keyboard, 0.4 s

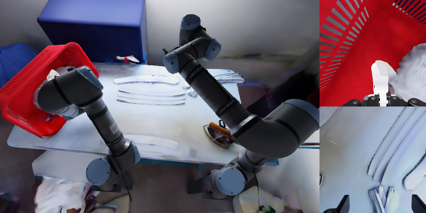R 131 744 603, 1 100 0, -52 1 86, 87. L -635 889 674, -85 21 48, 42 82 39, 11. Camera 1072, 2 88 47, 100 -2 0

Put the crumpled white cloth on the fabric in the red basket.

L> a1 f19 w8 k4 e1 j2 x11
